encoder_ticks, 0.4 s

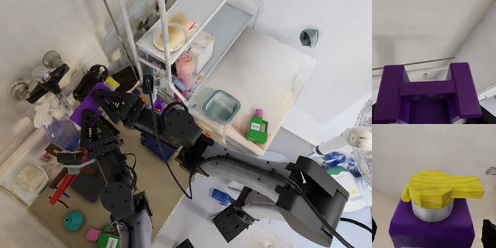R joints 21 76 39 51 -8 75, 387 25 516, 85 47 24, 34 -15 -93, 93. L joints -13 78 26 76 -3 -93, 378 69 500, 90 -16 40, -37 15 91, 57. Camera 71 30 987, 32 -23 -92, -58 -81 0
2289,2917,2494,2634,1959,2899,93,1899,2936,2342,2913,2018,989,57

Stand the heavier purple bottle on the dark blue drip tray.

2288,2919,2492,2637,1962,2890,33,1902,2935,2342,2912,2023,990,16
